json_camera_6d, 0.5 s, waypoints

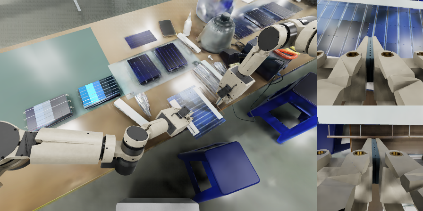R 266 -15 601, 0 46 89, -51 -76 40, 0. L 132 34 575, 60 -12 79, 63 69 -36, 0. Base. Head 0 62. Camera 542, 1 -47 -88
{"right": {"position": [0.266, -0.015, 0.601], "rotation": [-0.859, 0.452, -0.239, -0.512, -0.761, 0.398], "gripper": 0.000}, "left": {"position": [0.132, 0.034, 0.575], "rotation": [0.501, -0.715, -0.488, 0.629, 0.688, -0.363], "gripper": 0.000}, "base": [0.000, 0.000, 0.000], "head": [0.000, 1.081]}

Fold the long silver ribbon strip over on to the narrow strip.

{"right": {"position": [0.269, -0.015, 0.604], "rotation": [-0.861, 0.448, -0.241, -0.509, -0.763, 0.399], "gripper": 0.000}, "left": {"position": [0.132, 0.035, 0.574], "rotation": [0.502, -0.715, -0.486, 0.628, 0.688, -0.363], "gripper": 0.000}, "base": [0.000, 0.000, 0.000], "head": [0.001, 1.079]}
